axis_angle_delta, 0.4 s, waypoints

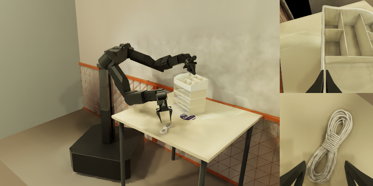R 645 -492 52, 27 -35 -90, -95 -25 -19, 61. L 784 -50 273, 51 -60 -62, -77 -64 -1, 3. Base. Camera 892 -1984 798, -26 90 -34, 96 28 0

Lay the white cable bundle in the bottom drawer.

right position: 0.1 -1.4 0.1; rotation: 0.19 0.38 -0.91 10.2; gripper: 6.1
left position: -0.2 -0.1 -0.9; rotation: 0.49 0.81 -0.31 1.3; gripper: 0.0
